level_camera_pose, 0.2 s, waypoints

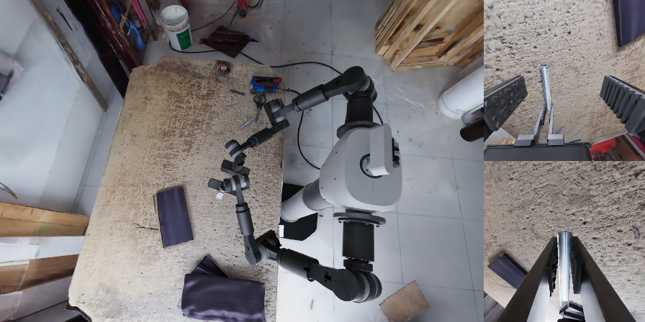R -52 1300 334, -18 98 -2, 93 16 -33, 12. L -105 1236 245, -17 98 15, -94 -20 28, 80. Camera 1436, 0 95 31, 100 0 0
R487825334482598498593516467012 L474809311483598515406480528080

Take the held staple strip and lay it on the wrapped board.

R487825334482598498593516467000 L481815314486598514407482532080
